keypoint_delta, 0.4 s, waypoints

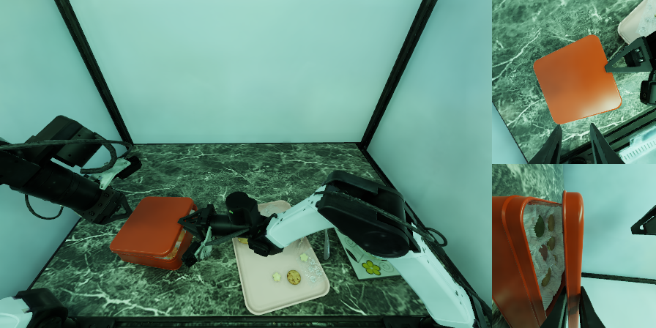R -177 490 324, -98 13 16, -13 -99 2, 14. L -289 380 287, 18 92 34, 87 1 -49, 36. Camera 580, 0 65 76, 100 1 0

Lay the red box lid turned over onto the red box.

R501501501500488503503515503 L500500500504500498496500502
